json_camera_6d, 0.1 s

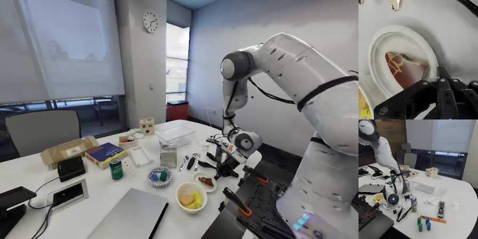R 227 356 767, -63 75 17, 76 56 34, 0. Camera 611, 4 -94 -34
{"arm": {"position": [0.227, 0.356, 0.767], "rotation": [-0.162, -0.344, 0.925, 0.755, 0.560, 0.341], "gripper": 0.000}}

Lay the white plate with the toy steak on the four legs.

{"arm": {"position": [0.229, 0.351, 0.765], "rotation": [-0.164, -0.342, 0.925, 0.754, 0.561, 0.342], "gripper": 0.000}}
